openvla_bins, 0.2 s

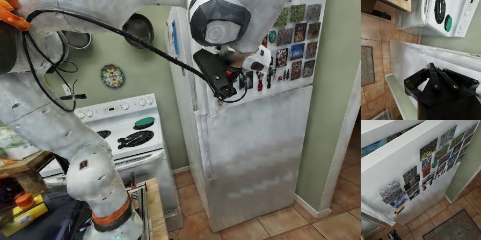R 141 -100 532, -4 44 90, -40 -83 38, 0. Camera 453, -16 -92 -36

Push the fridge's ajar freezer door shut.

139 114 140 142 125 136 0
